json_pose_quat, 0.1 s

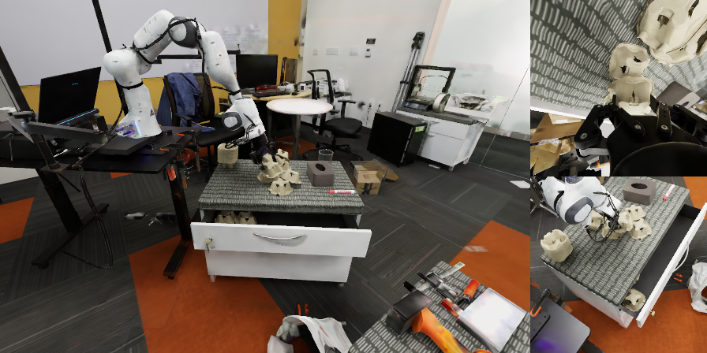R 655 -19 96, 36 -4 -93, 68 69 23, 72. Camera 817 -1062 598, -15 87 -47, 99 17 0
{"arm": {"position": [0.655, -0.019, 0.096], "rotation": [0.177, 0.390, 0.902, 0.054], "gripper": 0.072}}

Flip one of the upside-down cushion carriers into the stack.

{"arm": {"position": [0.653, -0.025, 0.135], "rotation": [0.094, 0.440, 0.885, 0.117], "gripper": 0.071}}
